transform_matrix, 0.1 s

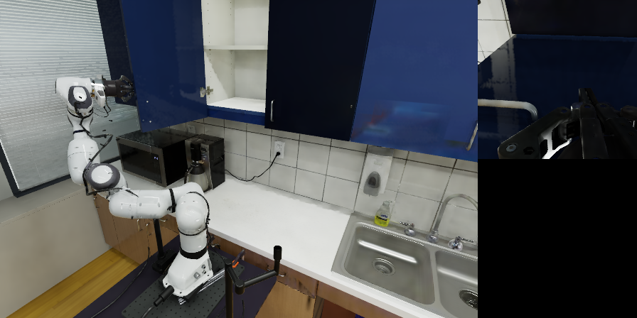R 219 498 960, 92 -38 -10, 10 0 99, 0. Camera -631 -622 1138, 78 49 -39, 53 -85 0
matrix: 0.382 0.104 0.918 0.219 0.923 -0.004 -0.384 0.498 -0.036 0.995 -0.097 0.960; gripper: 0.000

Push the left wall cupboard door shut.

matrix: 0.423 0.097 0.901 0.213 0.906 -0.042 -0.421 0.468 -0.003 0.994 -0.106 0.961
